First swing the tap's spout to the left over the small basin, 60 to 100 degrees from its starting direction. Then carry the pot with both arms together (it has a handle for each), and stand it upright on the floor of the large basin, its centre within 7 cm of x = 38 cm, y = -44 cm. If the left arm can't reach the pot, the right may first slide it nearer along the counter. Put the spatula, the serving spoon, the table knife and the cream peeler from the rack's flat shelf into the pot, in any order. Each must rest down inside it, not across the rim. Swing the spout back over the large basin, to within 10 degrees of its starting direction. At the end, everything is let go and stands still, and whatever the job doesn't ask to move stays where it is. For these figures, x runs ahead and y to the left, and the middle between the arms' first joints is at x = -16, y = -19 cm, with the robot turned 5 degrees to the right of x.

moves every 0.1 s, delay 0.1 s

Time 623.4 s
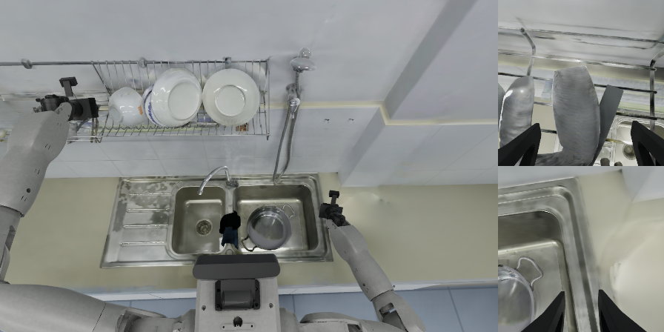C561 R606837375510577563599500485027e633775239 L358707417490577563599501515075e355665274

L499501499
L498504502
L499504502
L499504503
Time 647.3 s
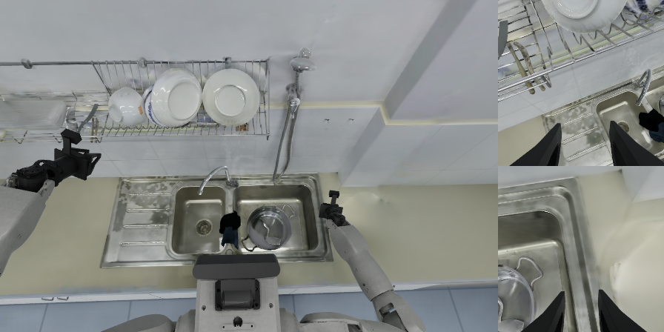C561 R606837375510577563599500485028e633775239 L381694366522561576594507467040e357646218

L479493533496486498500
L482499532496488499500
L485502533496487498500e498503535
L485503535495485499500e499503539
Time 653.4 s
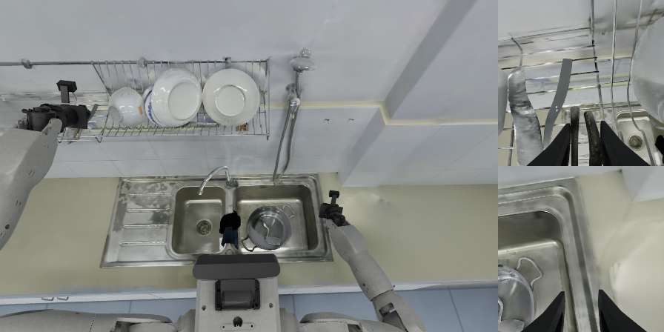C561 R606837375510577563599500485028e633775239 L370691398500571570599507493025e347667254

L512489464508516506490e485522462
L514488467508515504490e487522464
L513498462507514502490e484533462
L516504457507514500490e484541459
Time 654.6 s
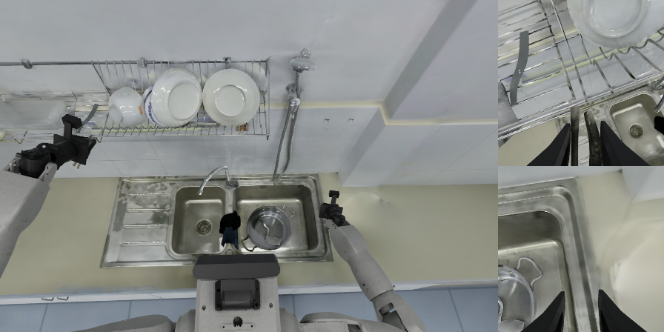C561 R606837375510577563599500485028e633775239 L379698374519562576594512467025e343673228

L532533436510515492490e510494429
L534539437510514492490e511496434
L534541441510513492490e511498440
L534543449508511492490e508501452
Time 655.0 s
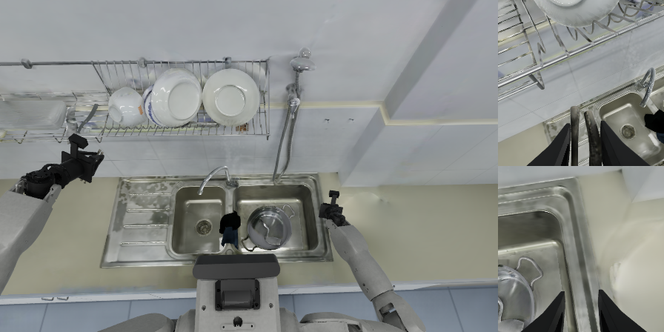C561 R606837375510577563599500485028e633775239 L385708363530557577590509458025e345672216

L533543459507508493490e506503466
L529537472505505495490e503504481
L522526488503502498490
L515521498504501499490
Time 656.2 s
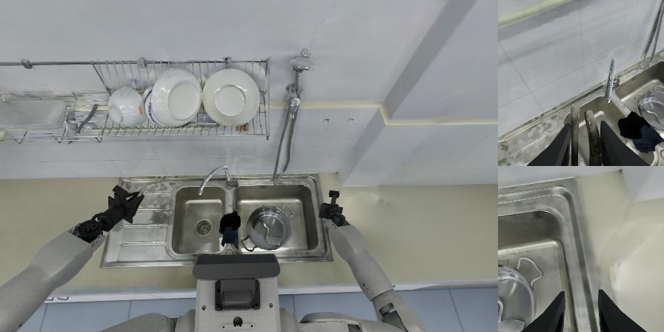C561 R606837375510577563599500485028e633775239 L408747349544544578586504450025e342682215

L522531498502502497490
L522531498502502497490
L522531499501502497490
L523531499501501497490
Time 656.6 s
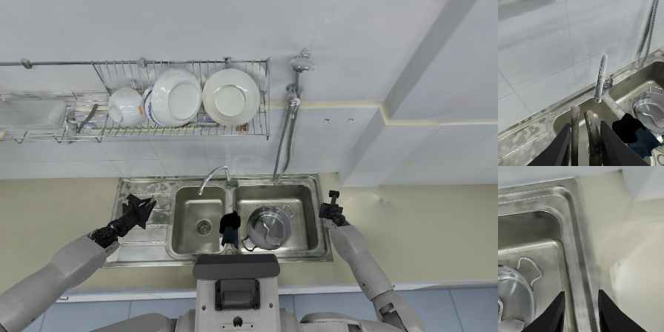C561 R606837375510577563599500485028e633775239 L416760348547541578585502448025e340691222

L524529500501501497490
L525530500500502498490
L525528502499502500490
L524528503
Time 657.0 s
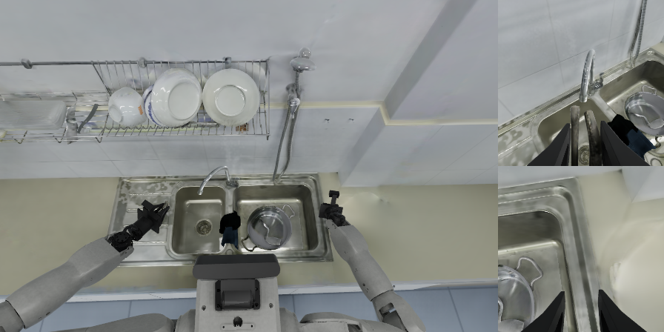C561 R606837375510577563599500485028e633775239 L427772348550539577584501445025e338704230

L526528502498501501490
L527528502497502501490
L527526503498502501490
L527525504499501501490
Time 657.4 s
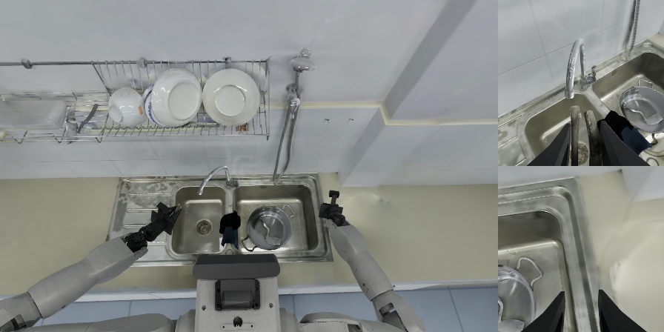C561 R606837375510577563599500485028e633775239 L436782349551542575583501444025e339716237

L528526504498501501490
L530525504497502501490
L530523505498502501490
L530522506499501501490
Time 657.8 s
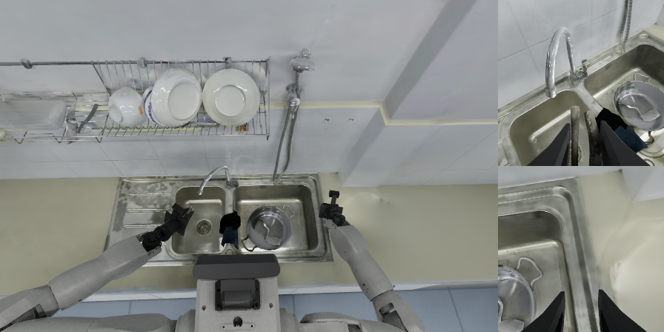C561 R606837375510577563599500485028e633775239 L447792351551546573581501442025e342730244

L530522506498501501490
L531522506498502501490e518542514
L531521507498502501490e520542513
L531524506498501501490
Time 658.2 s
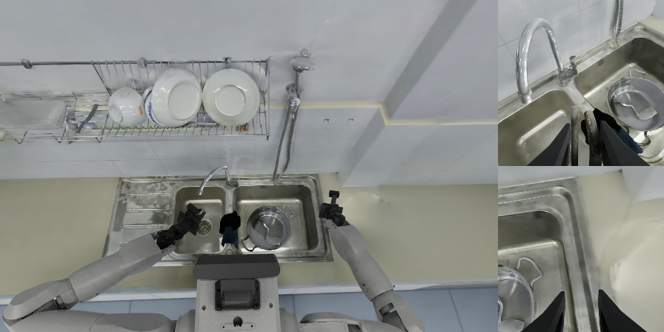C561 R606837375510577563599500485028e633775239 L458800353552548570580502440025e347745251

L532526503497501501490
L532522505498501502490
L531520508498501502490
L531520508498502501490
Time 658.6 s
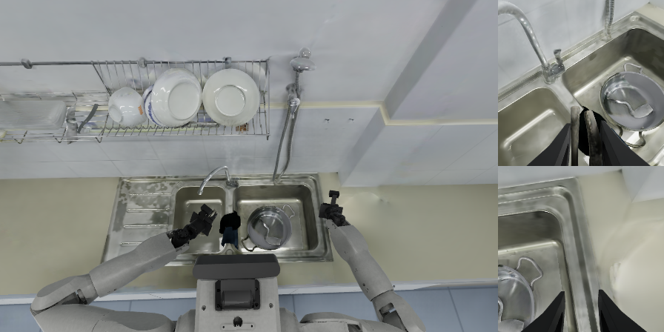C561 R606837375510577563599500485028e633775239 L470810354552553567579501438025e356759256

L531518509499502501490
L530518509
L531519508499501501490e528529511
L531520508498501502490e529528511
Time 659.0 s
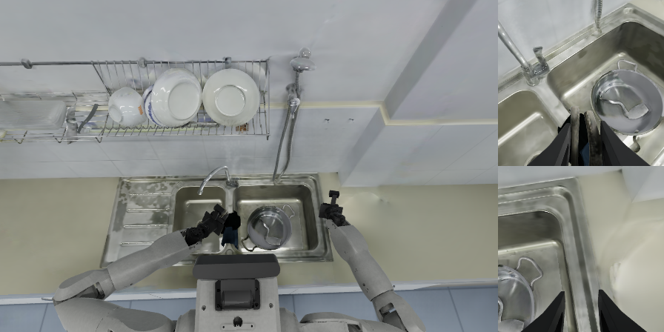C561 R606837375510577563599500485028e633775239 L484820357552556564577502436025e366770263

L531519509498501502490
L531522506498502502490
L531522506498501501490
L530518510499501501490
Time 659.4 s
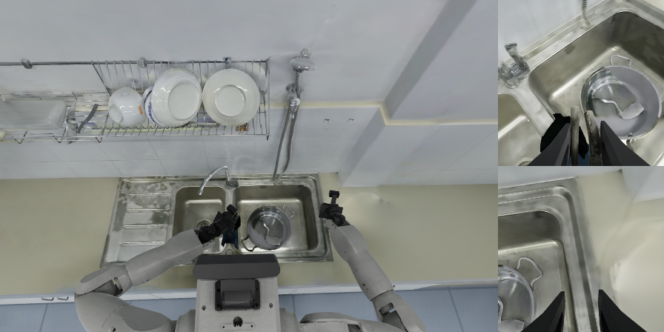C561 R606837375510577563599500485028e633775239 L494828358553560561575501434025e376779267

L530517510499501502490
L531518509499501502490e532519510
L529517508499501501490e531518507
L520511505
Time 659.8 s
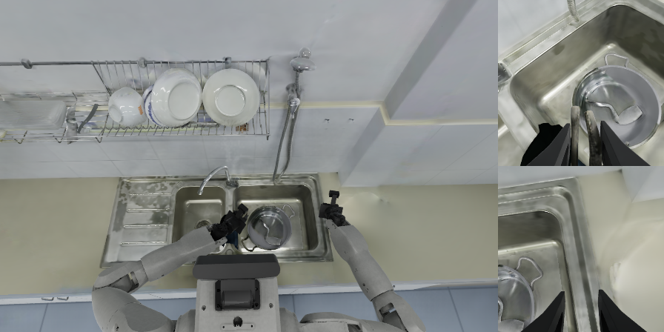C561 R606837375510577563599500485028e633775239 L507836363552562559574502433025e387786272

L515510503499501501490
L511512504
L510513505
L512508503499500501490
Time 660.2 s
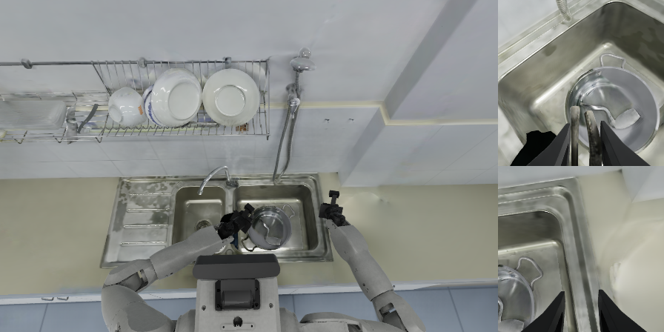C561 R606837375510577563599500485028e633775239 L512841363552564557574501432025e393789274

L510505504
L508503504
L505504504
L504504504500501501490
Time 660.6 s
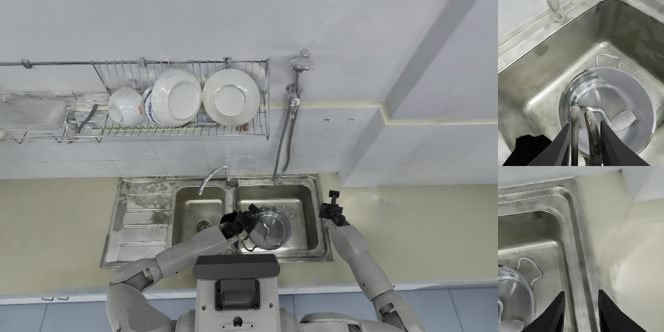C561 R606837375510577563599500485028e633775239 L516843363552564556573501432025e397791276

L505504505
L505503506
L502501504
L500500502
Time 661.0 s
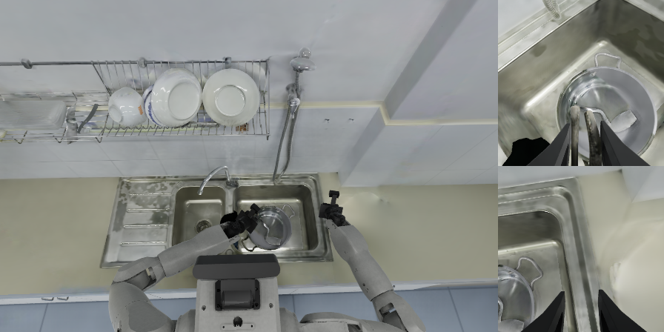C561 R606837375510577563599500485028e633775239 L518844364552565556573501431025e399791277

L499500503
L498500503
L498500503
L499499502
L499500502
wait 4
L511509502499500501490
L522519504498501501490
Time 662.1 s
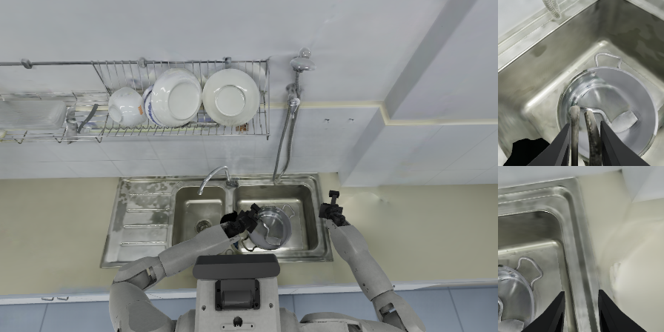C561 R606837375510577563599500485028e633775239 L518845365551565556573502431025e400791277

L531524503497502501490
L531525501497502501490
L526527503498501501490
L522529503497501502490
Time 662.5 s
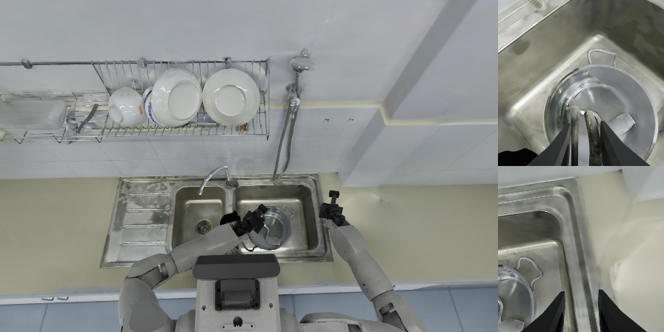C561 R606837375510577563599500485028e633775239 L527855366551568553572501430025e410794281

L518532502496499502490
L515533502496497501490e531511494
L514534500496496500490e531512491
L510536496495496500490
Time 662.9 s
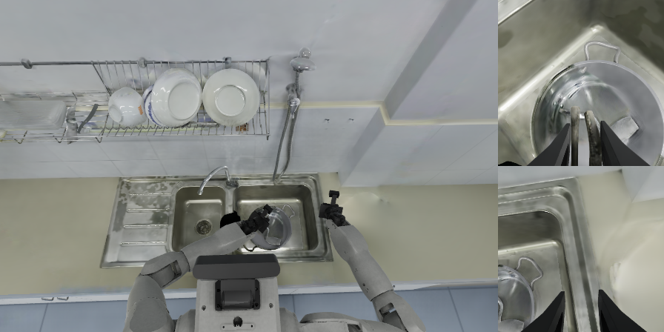C561 R606837375510577563599500485028e633775239 L533867370548571551573500432025e421797282

L506542490494497501490
L504541493495497500490
L502539496495496500490
L503538495495496501490
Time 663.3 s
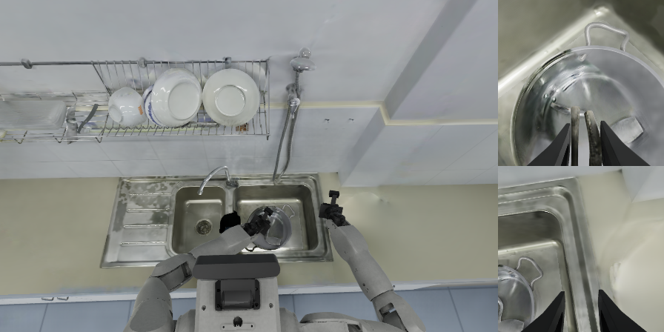C561 R606837375510577563599500485028e633775239 L534882369545575549576497436025e431799281

L504538495495496501490
L505538495495497500490e531505492
L504538494496498500490e533504492
L503532493497498500490
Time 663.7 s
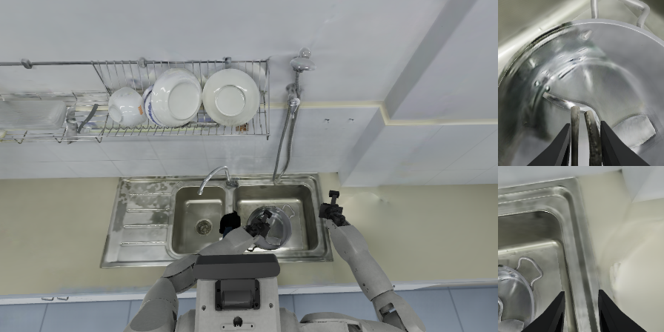C561 R606837375510577563599500485028e633775239 L534898370541578547580494440025e443801280

L503532493
L503535496
L503538497499499501490
L505537496
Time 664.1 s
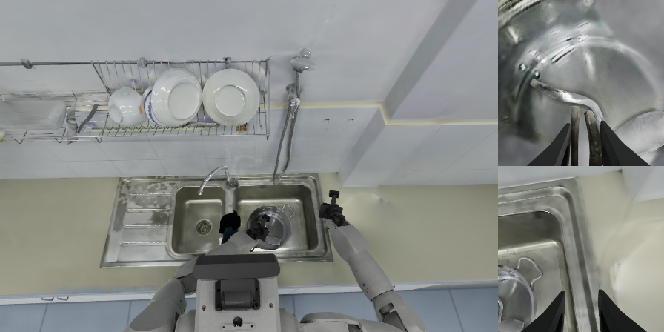C561 R606837375510577563599500485028e633775239 L533911367541579546580492441025e454800279

L507518500499499500514
L507506500499500500512e523493503
L505500500500500499511
hold
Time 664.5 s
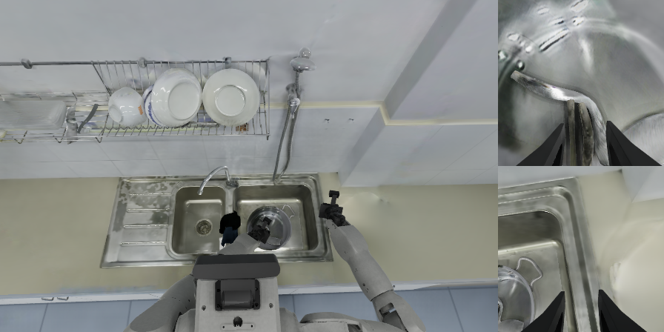C561 R606837375510577563599500485028e633775239 L536918366541579545581492441035e468797281

L497501500
L498501499
L498502499
L498478499
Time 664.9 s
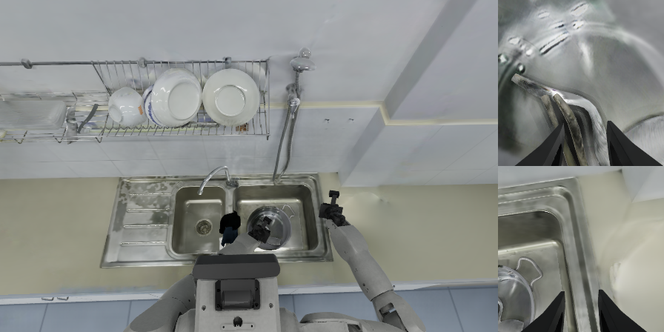C561 R606837375510577563599500485028e633775239 L536918367541579545581492441035e467798281

L500452499501501499500
L498434500502502498500e417517488
L492446500e434512489
L490440496503502499500e436509488
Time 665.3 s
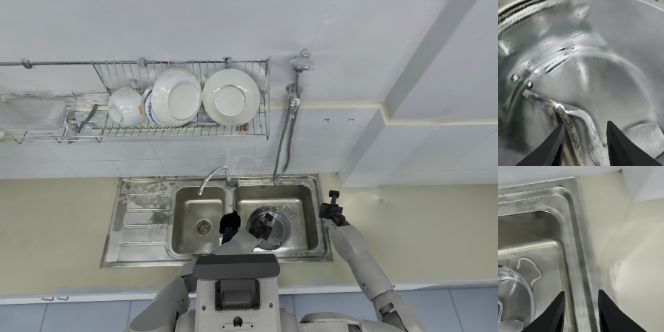C561 R606837375510577563599500485028e633775239 L537906369542578546580492441035e454800280

L492433495504504498500e440506488
L493428498505504497500e446503490
L491428500506504496500e451500492
L488432501506504497500
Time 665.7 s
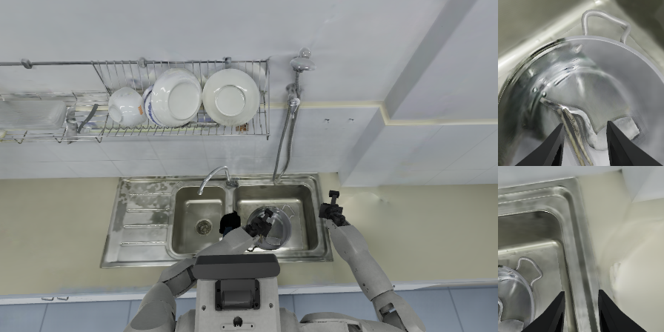C561 R606837375510577563599500485028e633775239 L536878368547574549577492437035e433802276

L481442498505503498500
L476447496505503498500
L467452494504503499500
L461455493503502501500e456492487
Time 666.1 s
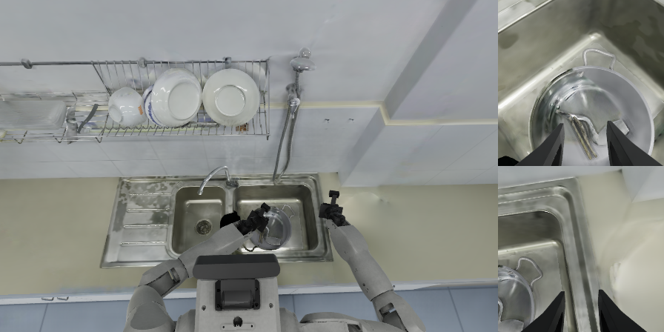C561 R606837375510577563599500485028e633775239 L528855367552569551574495432035e416799273

L455458494503502503500e456490486
L454461491504502503500
L452466488503502503500
L450468488503502502500
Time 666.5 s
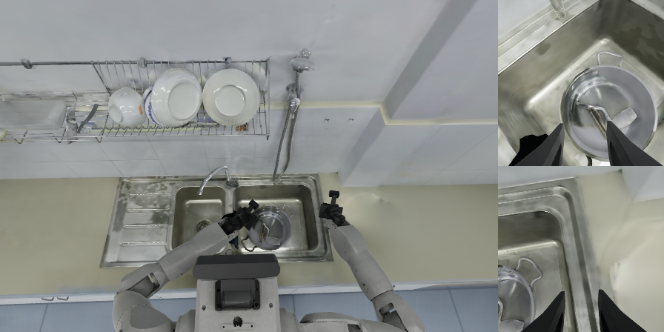C561 R606837375510577563599500485028e633775239 L511838365551568554572501431035e398794269

L449466490503502502500
L448466490503502503500
L449466490503502503500
L449466490503502503500
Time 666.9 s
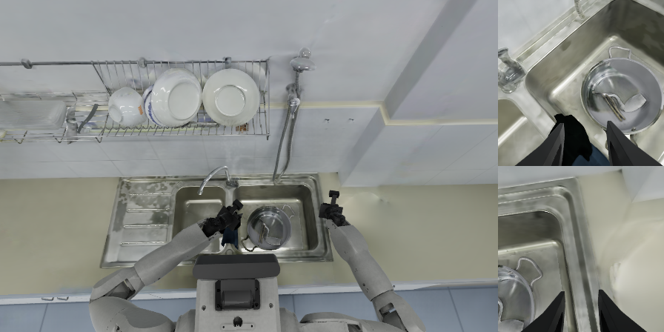C561 R606837375510577563599500485028e633775239 L492823361551566555570506429035e380784263

L450466489503502503500
L449466489503502503500
L449465489503502502500e454452483
L448464489503502502500e454447481
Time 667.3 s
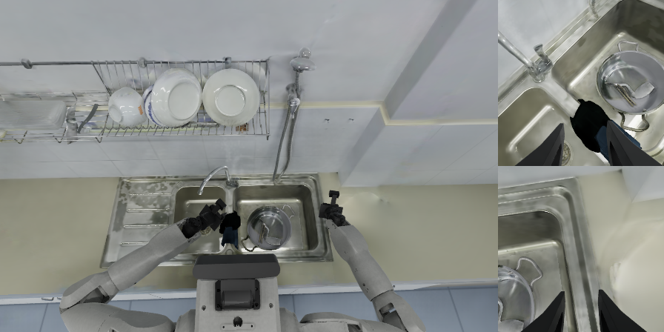C561 R606837375510577563599500485028e633775239 L476812358550566556568510428035e365771258

L445461489503502503500e455441479
L442457489504502503500e455434475
L444460489504502503500e459432474
L455470489502502503500e469444478
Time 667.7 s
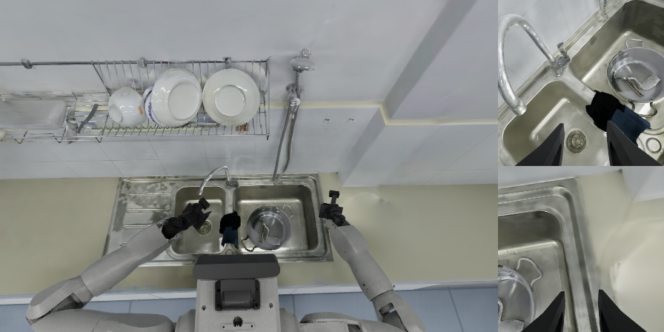C561 R606837375510577563599500485028e633775239 L460799355550564558567514427035e352754252

L457471489502502503500e472442478
L467477491502501502500e479453483
L468477492502501502500e482451484
L476483493
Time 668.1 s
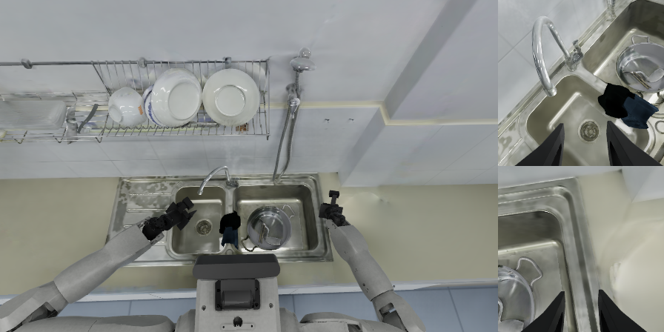C561 R606837375510577563599500485028e633775239 L447789352550563559565518426035e344736245

L474481495501501502500
L478483496
L487490496
L495498498
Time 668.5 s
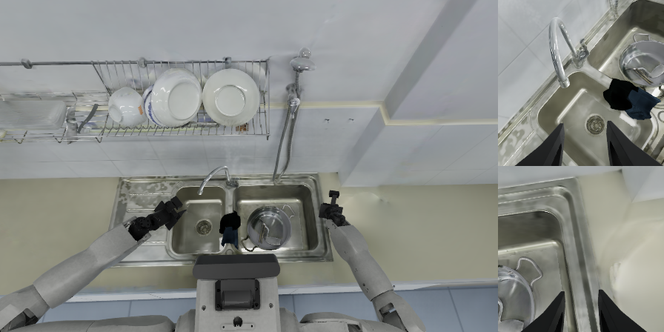C561 R606837375510577563599500485028e633775239 L436781351549564560564520426035e340722241

L503501498
L503501497
L503501498
hold
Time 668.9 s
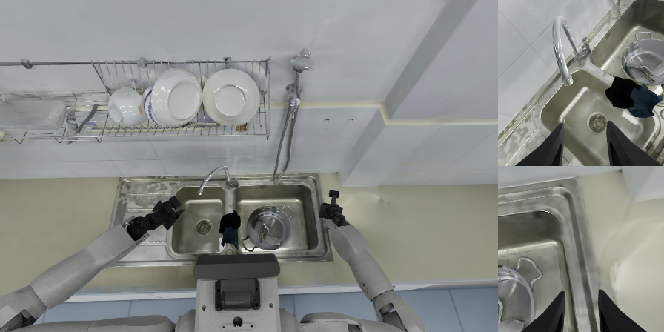C561 R606837375510577563599500485028e633775239 L437781351549563559564520426035e339720240

hold
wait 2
L488489499502501501500
L483483499
L472476499502501503500
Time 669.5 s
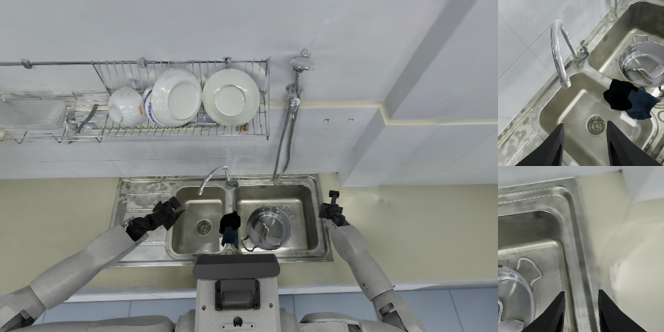C561 R606837375510577563599500485028e633775239 L436779350551563559563519425035e339717239

L475477501502500503500
L472472502502500502500
L479474502
L474470504503499502500
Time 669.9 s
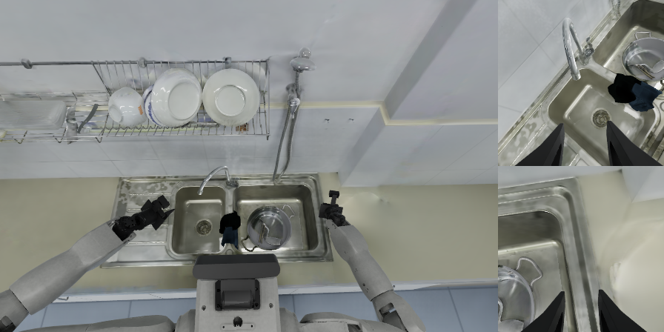C561 R606837375510577563599500485028e633775239 L427771348551563559562521424035e338700234

L478475504503498502500
L472466505501495500500
L466456506499491498500
L461446508500490499500
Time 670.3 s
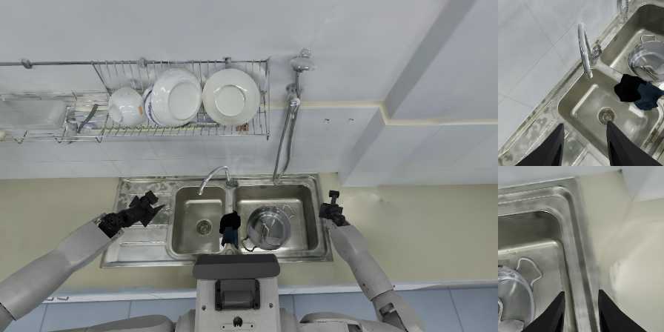C561 R606837375510577563599500485028e633775239 L419761349549562561566519427035e340688229

L461442511501490500500
L464442513501489499500
L466443513500489498500
L468443513500490498500e510476482
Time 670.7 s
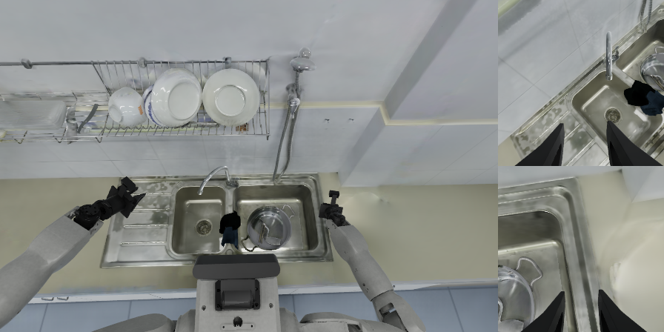C561 R606837375510577563599500485028e633775239 L406741352542562567576516437035e344673221

L468442514500490498500e509479485
L468443514500489499500
L468444513500489498500
L469445515500490498500
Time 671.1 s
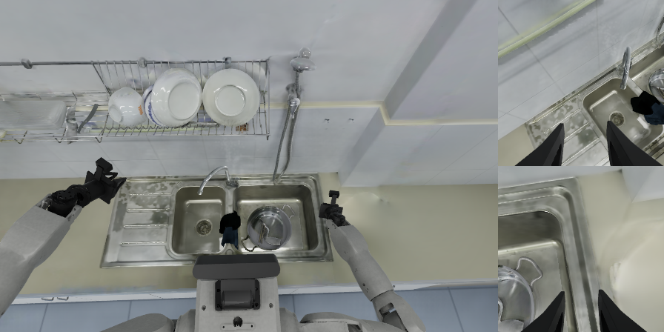C561 R606837375510577563599500485028e633775239 L395719357535561571585511449035e347666216

L467446517500489498500
L465451522499488497500
L463458526498488497500
L465472528499490498500
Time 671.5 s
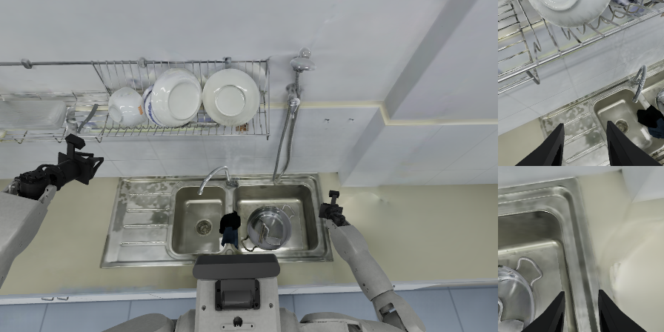C561 R606837375510577563599500485028e633775239 L382697364526561575592508462035e348663216

L472487526498492498500
L475494523497493498500
L478494525497494498500e505486522
L475493527498493499500e508479523
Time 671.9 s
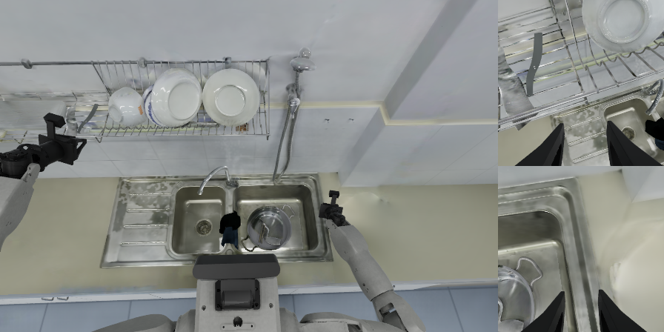C561 R606837375510577563599500485028e633775239 L372690374520561577596504472035e347663225

L472495529498492499500e510477525
L474496533497492500500e511478531
L475501536496492500500
L478505537495493500500e514479539
